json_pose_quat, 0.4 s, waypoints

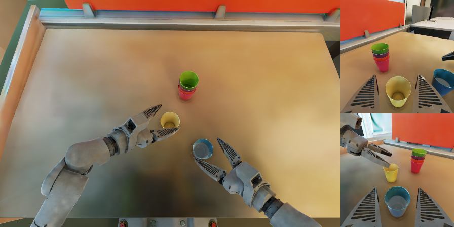R 469 -132 125, 68 53 -50, 61 -79 0, 103. L 589 14 131, 53 -69 -50, -79 -61 0, 102. Base. Camera 352 24 803, 36 -3 -93, 0 -100 3
{"right": {"position": [0.469, -0.132, 0.125], "rotation": [0.162, -0.820, -0.281, -0.471], "gripper": 0.103}, "left": {"position": [0.589, 0.014, 0.131], "rotation": [0.221, 0.778, -0.380, 0.450], "gripper": 0.102}, "base": [0.000, 0.000, 0.000]}

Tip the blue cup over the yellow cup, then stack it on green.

{"right": {"rotation": [0.161, -0.820, -0.276, -0.475], "gripper": 0.104}, "left": {"position": [0.581, 0.016, 0.127], "rotation": [0.224, 0.774, -0.388, 0.448], "gripper": 0.105}}
